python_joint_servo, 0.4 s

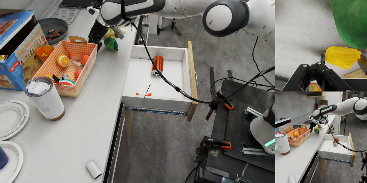R joints -24 70 29 -49 3 135 -61, 880 -69 203, 41 37 -83, -67 74 0, 62. Camera 341 538 809, 26 -58 -77, -91 -40 0
arm.servo_j([-0.413, 1.213, 0.498, -0.857, 0.050, 2.358, -1.069])
arm.gripper.move(0.062)

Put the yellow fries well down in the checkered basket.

arm.servo_j([-0.467, 1.088, 0.509, -0.982, 0.070, 2.343, -1.063])
arm.gripper.move(0.022)
